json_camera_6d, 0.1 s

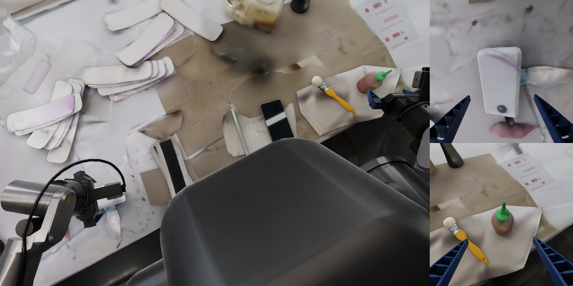R 518 -152 809, 0 -58 81, 100 0 0, 101. L -364 170 827, 0 17 99, 28 95 -16, 96. Camera 905, 0 -17 -99
{"right": {"position": [0.518, -0.152, 0.809], "rotation": [-0.004, -0.815, -0.579, 1.000, -0.001, -0.005], "gripper": 0.101}, "left": {"position": [-0.364, 0.170, 0.827], "rotation": [0.959, -0.279, 0.047, 0.283, 0.945, -0.161], "gripper": 0.096}}

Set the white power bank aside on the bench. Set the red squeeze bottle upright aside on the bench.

{"right": {"position": [0.521, -0.162, 0.825], "rotation": [-0.004, -0.815, -0.579, 1.000, -0.001, -0.005], "gripper": 0.101}, "left": {"position": [-0.366, 0.170, 0.834], "rotation": [0.956, -0.288, 0.051, 0.291, 0.918, -0.271], "gripper": 0.095}}
